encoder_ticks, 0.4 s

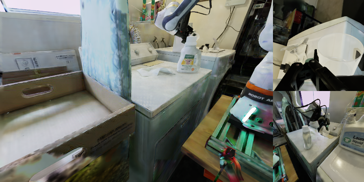R joints -18 18 8 -105 -59 83 8, 452 -329 207, -55 -73 -40, -23 59 -77, 63. Camera 49 639 247, 66 -59 -46, -67 -74 -1
1838,2254,2135,855,1380,2988,2142,63

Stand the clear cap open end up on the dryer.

1839,2351,2136,933,1465,2896,1958,23
